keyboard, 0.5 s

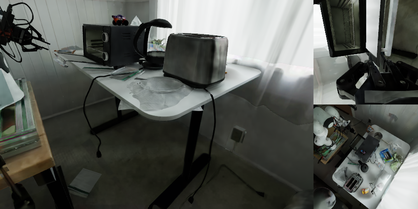R -582 133 858, 66 49 57, -36 87 -33, 25. Camera 236, 1 49 87, 100 -2 0

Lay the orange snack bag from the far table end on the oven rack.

> a31 r13 w55 i5 q5 l3 z6
